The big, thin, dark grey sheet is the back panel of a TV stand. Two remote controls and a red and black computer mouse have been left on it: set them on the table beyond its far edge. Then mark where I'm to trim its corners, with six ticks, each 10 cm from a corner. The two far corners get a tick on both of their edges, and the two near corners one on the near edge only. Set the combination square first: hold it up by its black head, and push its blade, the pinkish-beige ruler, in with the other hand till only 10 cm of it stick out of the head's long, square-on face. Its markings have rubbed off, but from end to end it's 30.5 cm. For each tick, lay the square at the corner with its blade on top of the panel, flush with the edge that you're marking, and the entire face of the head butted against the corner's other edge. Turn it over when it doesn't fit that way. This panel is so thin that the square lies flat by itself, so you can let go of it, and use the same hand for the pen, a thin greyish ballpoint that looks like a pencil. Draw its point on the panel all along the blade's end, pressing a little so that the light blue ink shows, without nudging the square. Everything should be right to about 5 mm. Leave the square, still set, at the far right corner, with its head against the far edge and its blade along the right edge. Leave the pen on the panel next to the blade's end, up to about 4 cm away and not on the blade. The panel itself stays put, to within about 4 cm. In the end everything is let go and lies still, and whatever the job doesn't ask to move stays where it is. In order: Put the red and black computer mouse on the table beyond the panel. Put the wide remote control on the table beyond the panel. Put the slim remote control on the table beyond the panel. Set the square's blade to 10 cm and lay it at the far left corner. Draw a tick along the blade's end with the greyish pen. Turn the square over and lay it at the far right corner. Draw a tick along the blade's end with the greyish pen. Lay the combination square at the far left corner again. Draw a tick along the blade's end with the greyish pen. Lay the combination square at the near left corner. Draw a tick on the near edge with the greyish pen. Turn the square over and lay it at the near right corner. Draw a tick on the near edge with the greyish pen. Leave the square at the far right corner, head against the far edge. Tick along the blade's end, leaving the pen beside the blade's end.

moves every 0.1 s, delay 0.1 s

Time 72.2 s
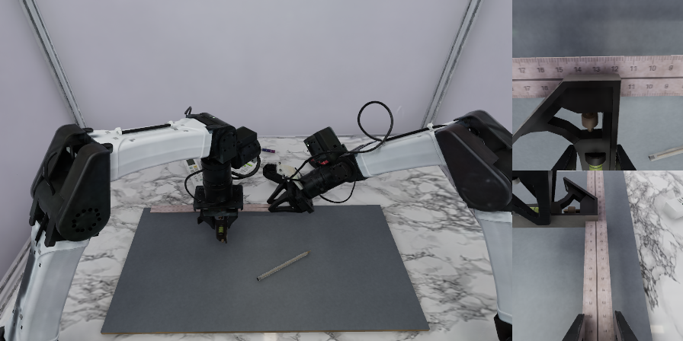C541 R506645385418557496498504600023 L480644368497600500600503504028

R490497502 L503499501
R491497502 L503499501
R491497502 L503499500
R491497502 L503499500
R491497502 L502499500
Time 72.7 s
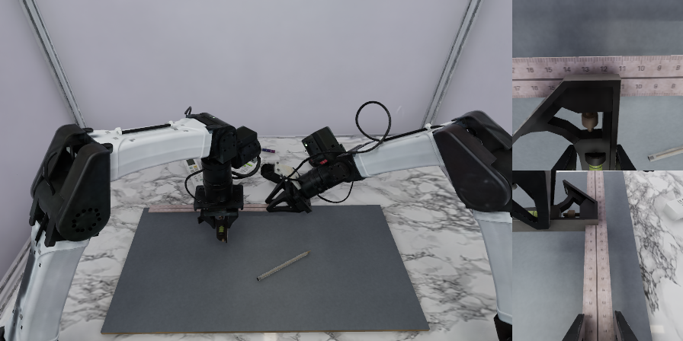C541 R505645385418557497498504600023 L480644368498600500600502504028

R493498502 L502499500
R496498502 L502499499
R499498502 L501499499
R500499502
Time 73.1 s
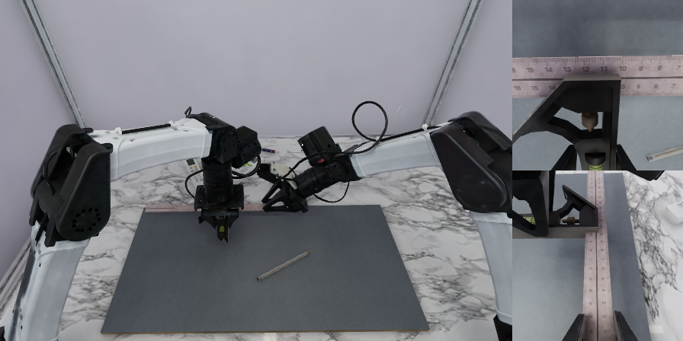C541 R503645386418557497498503600023 L480644369498600501600502503028

R500499502
R500499501
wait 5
R500499501501499501534
R500499501501499500534
R513500502500500500531
R528501502 L488501499501500507490
